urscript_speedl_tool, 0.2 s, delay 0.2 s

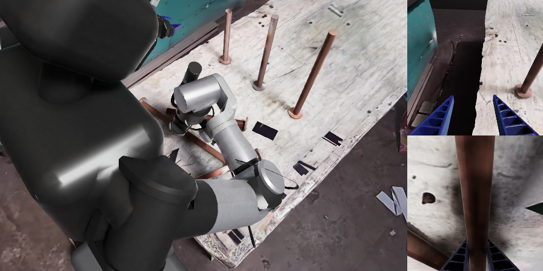R -92 809 498, -23 96 17, -61 0 -80, 22. L -110 641 831, 60 37 71, 76 1 -65, 51. Camera 824, -1 86 50, 100 1 0

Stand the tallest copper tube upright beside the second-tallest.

speedl(in_tool([-0.025, 0.002, -0.114, 0.01, 0.01, -0.01]), a=5) # right
rq_move(255) # right
speedl(in_tool([0.000, 0.000, 0.000, 0.00, 0.00, 0.00]), a=5) # left
rq_move(126) # left
